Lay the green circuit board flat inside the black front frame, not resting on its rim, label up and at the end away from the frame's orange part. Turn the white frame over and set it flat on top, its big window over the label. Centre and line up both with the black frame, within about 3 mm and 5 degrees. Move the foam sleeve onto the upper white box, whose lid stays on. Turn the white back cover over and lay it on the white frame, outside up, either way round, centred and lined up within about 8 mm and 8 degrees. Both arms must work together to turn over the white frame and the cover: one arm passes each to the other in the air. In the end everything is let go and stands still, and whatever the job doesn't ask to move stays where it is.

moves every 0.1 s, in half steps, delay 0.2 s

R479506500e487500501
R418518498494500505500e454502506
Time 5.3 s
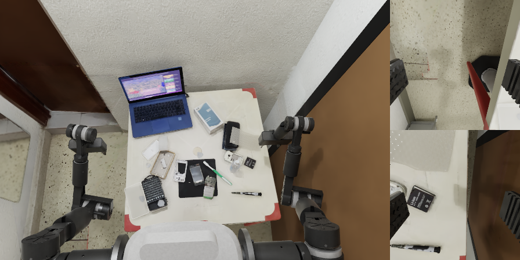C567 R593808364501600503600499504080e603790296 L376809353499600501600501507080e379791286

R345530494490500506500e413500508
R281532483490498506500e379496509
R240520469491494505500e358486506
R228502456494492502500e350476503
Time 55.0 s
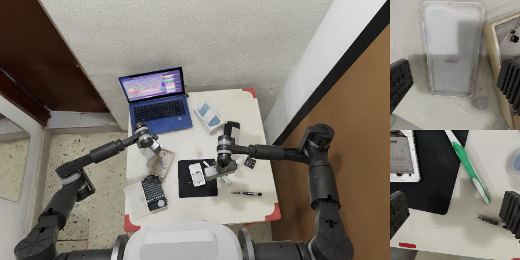C567 R527816326500600500596500529080e613738332 L437829365501600500574500433072e368761315

hold
hold
hold
L499518496e499510493
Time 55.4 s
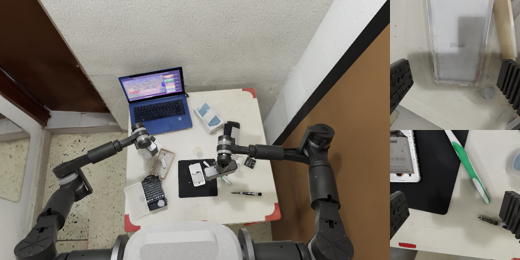C567 R527816326500600500596500529080e613738332 L436830365500600500574500433072e367762314

L499550490e501526483
L498560486e501528480
L498534489e501516489
L499508496
hold
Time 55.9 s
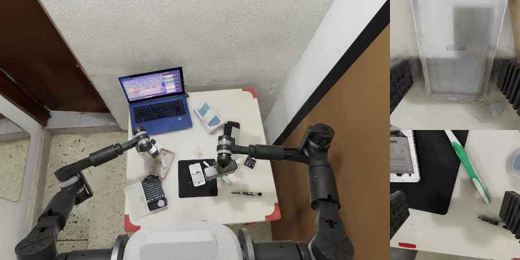C567 R527816326500600500596500529080e613738332 L436837363500600500574500433072e367765313

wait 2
L500504500e500500500
L501508499e500500500
L501510499e500502500
L500506500e500502500
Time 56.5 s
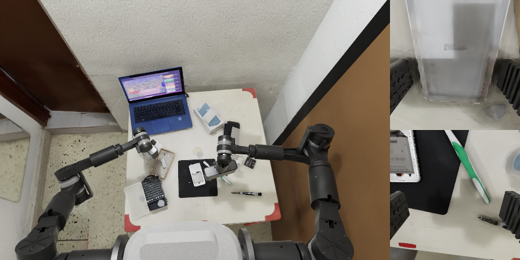C567 R527816326500600500596500529080e613738332 L436838363500600500574500433072e367765312

hold
hold
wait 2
L500500500500500500477
L500500500500500500477
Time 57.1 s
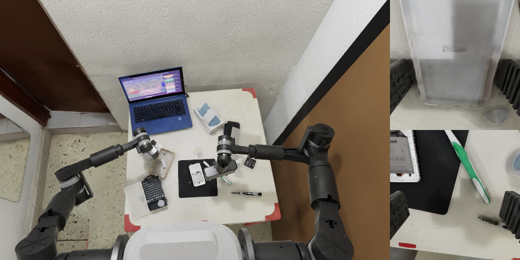C567 R527816326500600500596500529080e613738332 L436839363500600500574500433072e367765312

L500500500500500500490
L500500500500500500490
L500500500500500500490
L500488500
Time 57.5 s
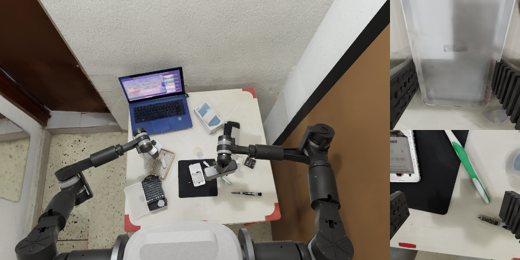C567 R527816326500600500596500529080e613738332 L436839363500600500574500433059e367765312

L500476500
L500450500e509514492
L501428501e515518490
L510456499
L506488500
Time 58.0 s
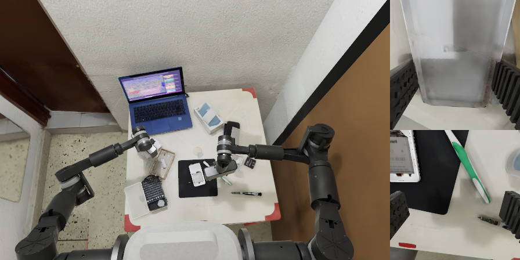C567 R527816326500600500596500529080e613738332 L436830363499600500574501433059e368766312

hold
hold
R493496501503498503500 L501492499497494497490
R484490503505496506500 L503486495492488494490
R476482506511494509500 L505476493486480491490e525524486
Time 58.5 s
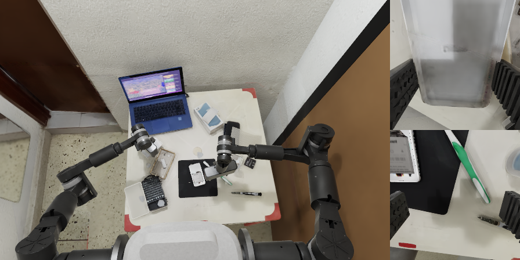C567 R527816326499600501596500529080e613737332 L436828363500600499575499434059e370767311

R467478508515490514500 L506468492482474486490e531528483
R463474506516488515500 L516468485480472483490
R463474506515488514500e495476510 L511466488480472486490
R463474506515488514500e495472510 L508464491481472485490
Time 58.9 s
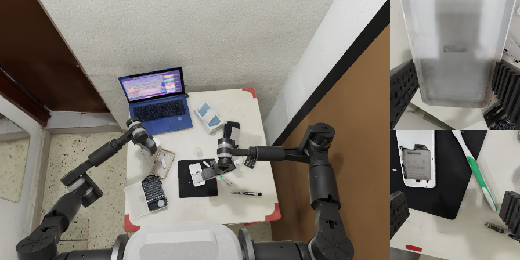C567 R519811328488599511593507536080e612735333 L438821360512598486586483451059e372770309

R465474509516490512500 L508464491481472485490
R464474508515490514500 L508464491481472488490
R461474505516488515500 L509464492481472488490
R464474505516488515500 L508464491480472486490
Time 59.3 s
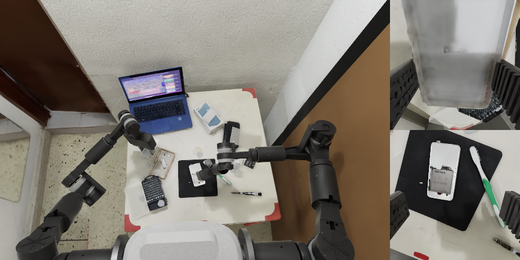C567 R511805330477595521589512544080e611731334 L439814357525594475591468474059e373771309

R464474505515488514500e494472508 L508464491478474485490
R464476508515490514500e491468511 L508464491477476486490
R465474509516488512500 L508464491475476487490
R464474505516488512500 L506464492474476489490
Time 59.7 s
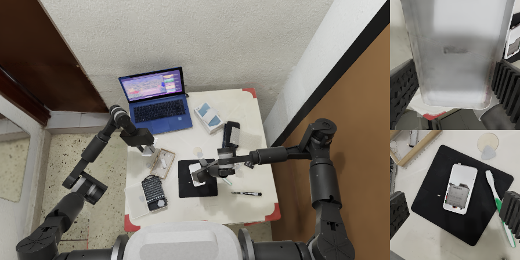C567 R504801331466590529584515552080e611729335 L441807355539586468591458495059e374772308

R463474506515488514500 L506464492474476489490
R463474504515488514500e493480507 L508464491475476487490
R466476507515490514500e491476505 L508464491475478487490
R463474506518488514500 L506466489475478487490
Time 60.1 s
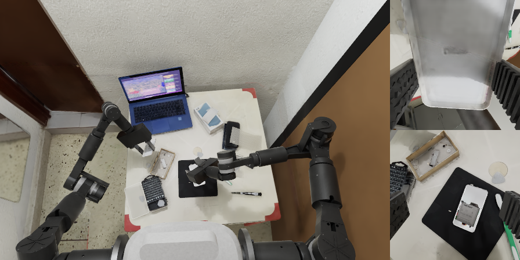C567 R495794333453581536577517562080e610726336 L443798353554574459584451523059e375773307

R464476505518488514500 L508464491475476487490
R464476502515490514500 L506466489472480487490
R464476505513490512500e493486504 L506466489470482487490
R464476505515488514500e491484505 L506464492470482487490
